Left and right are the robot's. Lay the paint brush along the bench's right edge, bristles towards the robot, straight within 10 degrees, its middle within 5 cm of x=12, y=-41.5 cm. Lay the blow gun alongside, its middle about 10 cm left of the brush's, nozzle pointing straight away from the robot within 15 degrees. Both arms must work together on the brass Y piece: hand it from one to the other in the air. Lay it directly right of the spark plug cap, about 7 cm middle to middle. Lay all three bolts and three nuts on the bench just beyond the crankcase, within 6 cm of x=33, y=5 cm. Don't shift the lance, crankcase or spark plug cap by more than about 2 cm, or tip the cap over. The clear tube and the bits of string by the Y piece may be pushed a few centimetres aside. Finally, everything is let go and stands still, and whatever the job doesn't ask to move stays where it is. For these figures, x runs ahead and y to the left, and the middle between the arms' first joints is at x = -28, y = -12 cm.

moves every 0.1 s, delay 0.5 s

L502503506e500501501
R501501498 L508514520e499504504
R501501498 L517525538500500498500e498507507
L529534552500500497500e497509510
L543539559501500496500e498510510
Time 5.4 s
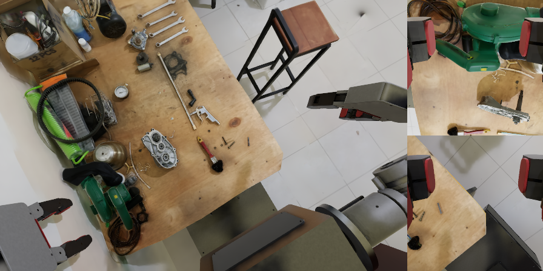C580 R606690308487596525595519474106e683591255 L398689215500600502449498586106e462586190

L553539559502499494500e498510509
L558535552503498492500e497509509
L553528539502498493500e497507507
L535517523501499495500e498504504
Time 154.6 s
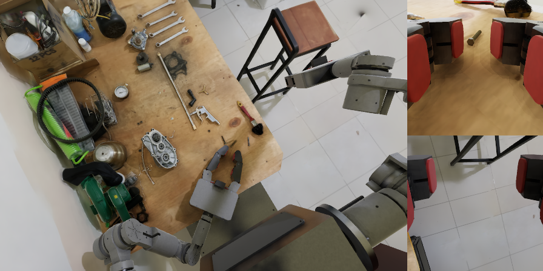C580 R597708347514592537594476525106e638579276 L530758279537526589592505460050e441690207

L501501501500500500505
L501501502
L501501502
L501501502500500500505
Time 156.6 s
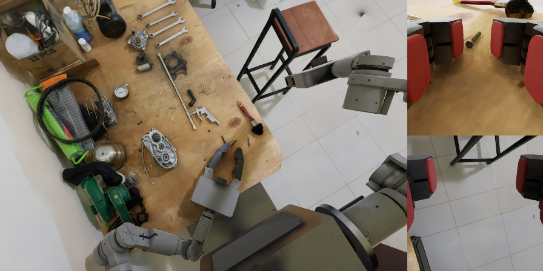C580 R597708347514592537594476525106e638579276 L532759282538525589592505460040e437694203

L500501502500500500505
L500501502
hold
L501500502
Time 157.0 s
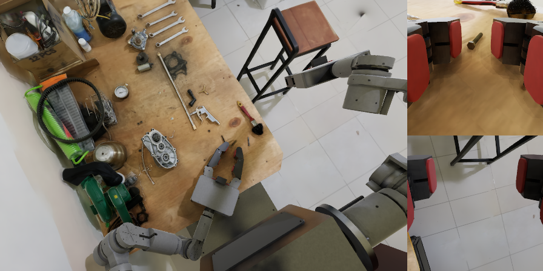C580 R597708347514592537594476525106e638579276 L532759283537525589592505460041e437694203

L501500503500500500505e495503496
L500501502e494503496
L500501502
L501501502
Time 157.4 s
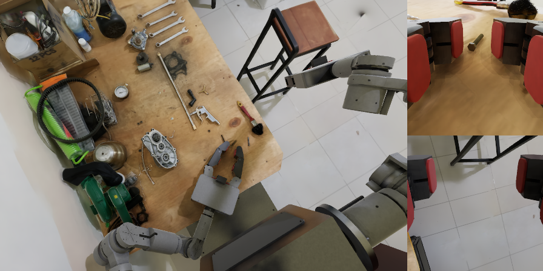C580 R597708347514592537594476525106e638579276 L532759283537525589592505460043e437694203

L501500502
L500500502
hold
L501500502
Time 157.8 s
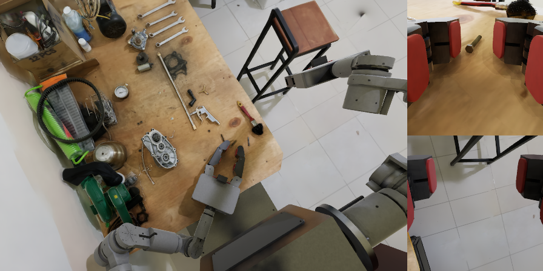C580 R597708347514592537594476525106e638579276 L533759284538525589592505460043e437694203

L501501502
L500501502
L500500502
L500501502e495503497
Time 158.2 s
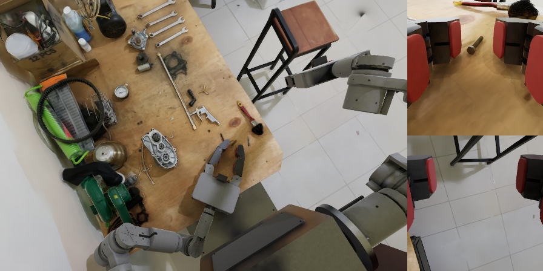C580 R597708347514592537594476525106e638579276 L533759285537525589592505460044e437694203

L500501503e495503496
L500501502500500500505
hold
L500501501
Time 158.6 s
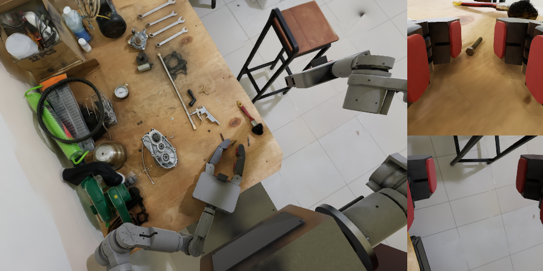C580 R597708347514592537594476525106e638579276 L534759286537525589592505460045e437694203

L500502500
hold
L500502500500500501505
hold
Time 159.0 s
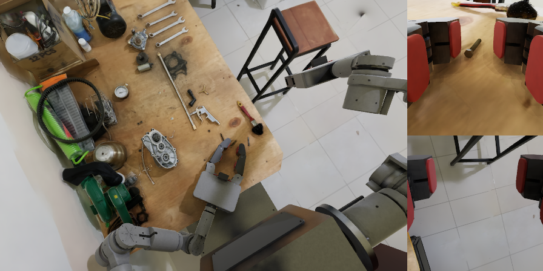C580 R597708347514592537594476525106e638579276 L534759287538525589592505460048e437694203

hold
hold
hold
hold
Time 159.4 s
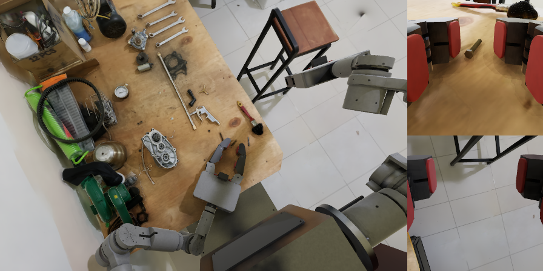C580 R597708347514592537594476525106e638579276 L534759287537525589592505460047e437694203

hold
hold
hold
hold
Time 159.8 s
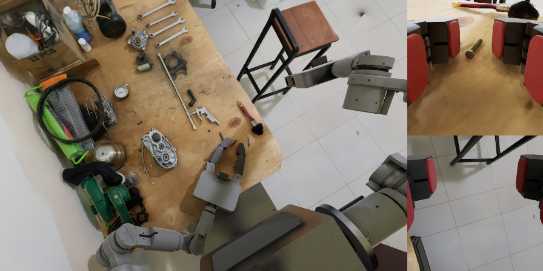C580 R597708347514592537594476525106e638579276 L534759287537525589592505460046e437695203

hold
hold
hold
hold
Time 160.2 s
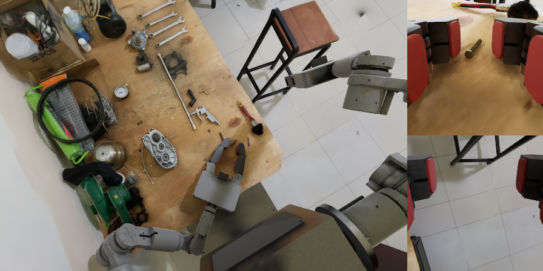C580 R597708347514592537594476525106e638579276 L534759287537525589592505460046e437695203

hold
hold
hold
hold
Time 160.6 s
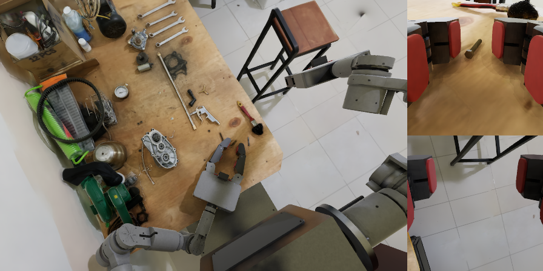C580 R597708347514592537594476525106e638579276 L534759287537525589592505460046e437695203

hold
hold
hold
L498500499
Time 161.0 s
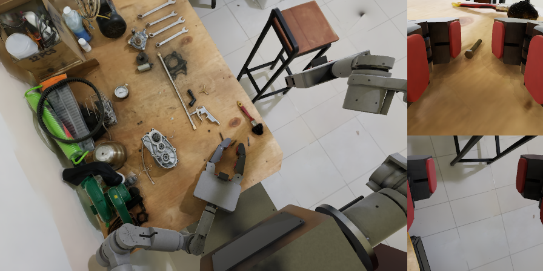C580 R597708347514592537594476525106e638579276 L534759287537525589592505460046e437695202

L497499498
L498500499500500500492
L499501500500500500491
L500501500500500500484
L500501500500500500485
L500500500500500499488
L500501500500500499490
L500501500500500500496
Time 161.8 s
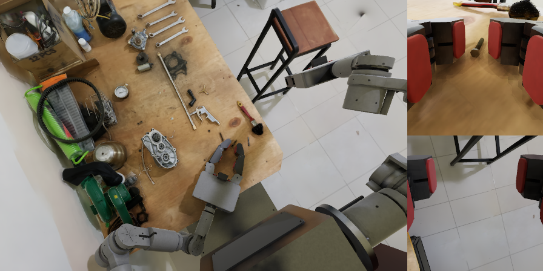C580 R597708347514592537594476525106e638579276 L534759287537525589592505460035e436695202

L500500500500500500490
L500501500
hold
hold
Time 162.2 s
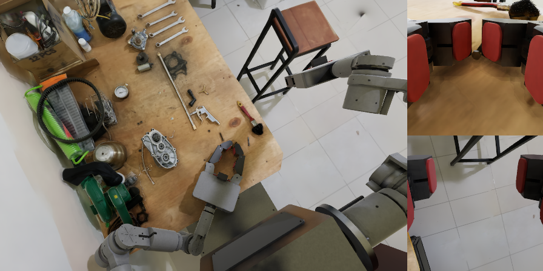C580 R597708347514592537594476525106e638579276 L534759287538525589592505460012e436695202

hold
hold
hold
L500496500
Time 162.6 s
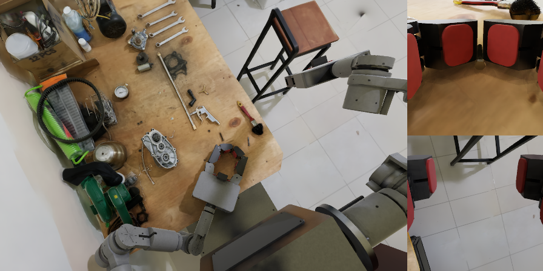C580 R597708347514592537594476525106e638579276 L533760287537525589592505460001e436695202

L500493500
L500486500
L499479501
L500467501
L500459501
L499474501
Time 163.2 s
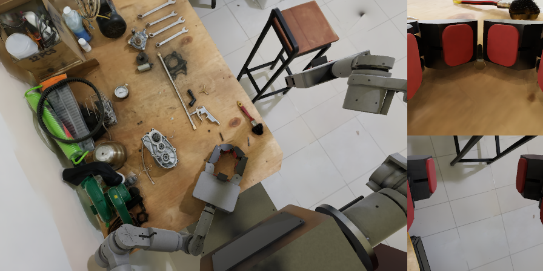C580 R597708347514592537594476525106e638579276 L534759286538525589591505460001e436694203

L498494501e494498499
hold
hold
hold
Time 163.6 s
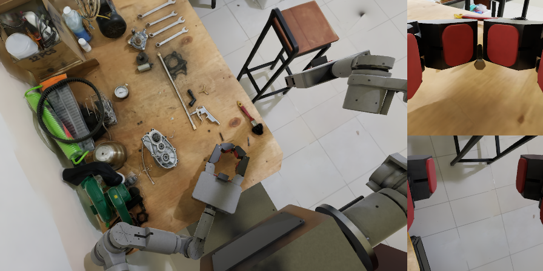C580 R597708347514592537594476525106e638579276 L534746286538525589591505460001e434690204

hold
hold
L501501502500501501499e499496502
L503502508499503502499e499488507
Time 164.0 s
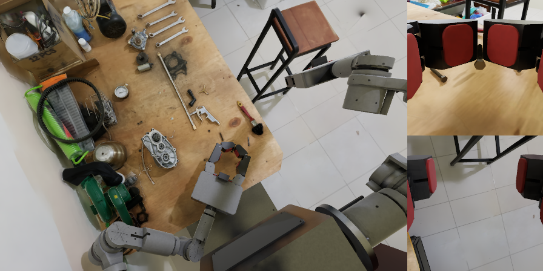C580 R597708347514592537594476525106e638579276 L533744286538525589592505460001e432688205

L504503517499504504499e500477512
L504504525499505507499e502467517
L501504532498506509499e503457519
L497503538498506510499e505448519
L491499543497505510499e509442517
L485493545496503511499e512436513
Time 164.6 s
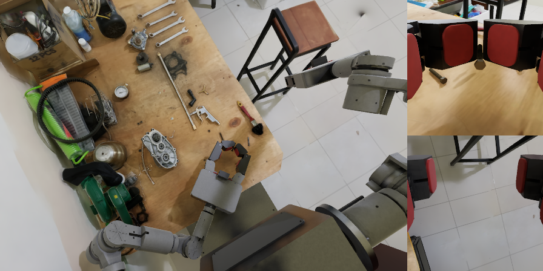C580 R597708347514592537594476525106e638579276 L534746290539528588590508457001e432681208

L481485546496501511499e516434508
L478477545496500510499e519434502
L477471541495498509499e522435496
L478464536496497507499e524439490
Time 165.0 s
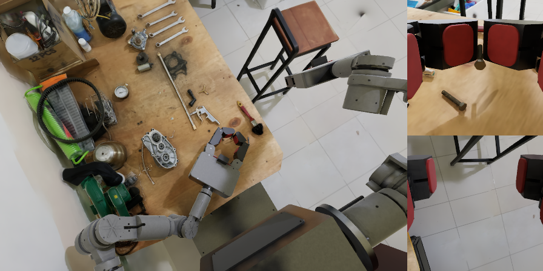C580 R597708347514592537594476525106e638579276 L533747305542537583584518449001e434661215

L482460529496497505499e525445486
L485459524497497505499e524452484
L489461518497497504499e523462484
L494467511498497502499e519470485
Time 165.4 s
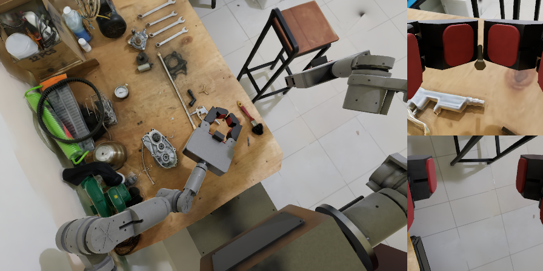C580 R597708347514592537594476525106e638579276 L523739324535548580581527448001e442635216

L496476506498497501499e515479488
L499486503e509488493
L500495501e503496497
hold
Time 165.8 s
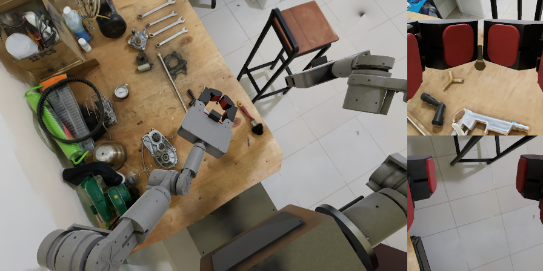C580 R597708347514592537594476525106e638579276 L516722335528555579581530450001e451615211

hold
hold
hold
L491506500498498500499e500500500
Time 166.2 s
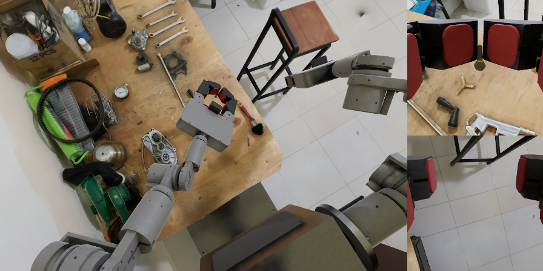C580 R597708347514592537594476525106e638579276 L516715337525556579582530452001e456608207

L465524500493492499499e499502502
L433544498487485498499e498504503
L409557491482478496499e498506505
L396560481480473493499e497507505
L394555473480469489499e494508506
L401546467482468486499e493509507
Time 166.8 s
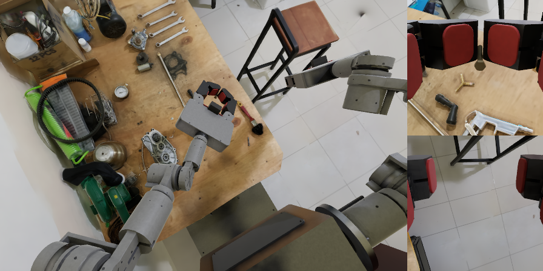C580 R597708347514592537594476525106e638579276 L510719336522560577585528454001e456608208

L414534467485469485499e493509506
L429521472489470484499e493509506
L446510477492474485499e494508505
L461501486495479486499e495507504
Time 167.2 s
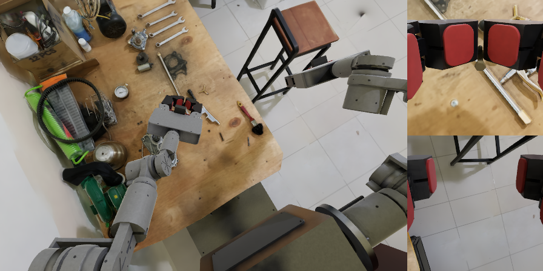C580 R597708347514592537594476525106e638579276 L467744329502579562599509486001e455611210

L474498492498485489499e495505503
L488498496499492494499e497503502
L497499499500497498499e499501501
hold
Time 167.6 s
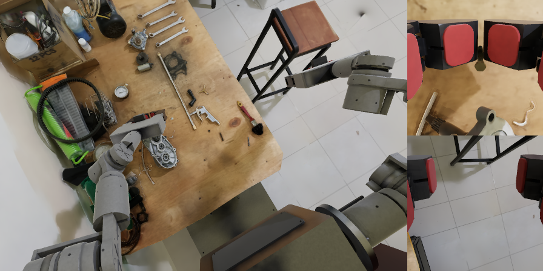C580 R597708347514592537594476525106e638579276 L434754317497589546595488530001e452614212

hold
hold
hold
L500503500
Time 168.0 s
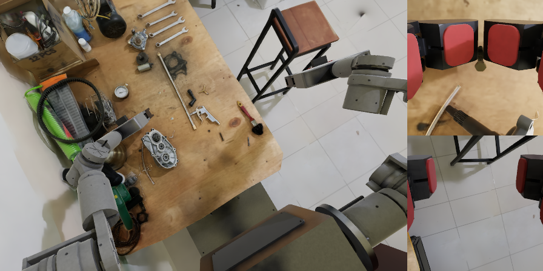C580 R597708347514592537594476525106e638579276 L427753315500590544587478544001e451616213

L500507500
L500507500
L500505500
L500502500500500500531
L500500500499500500531
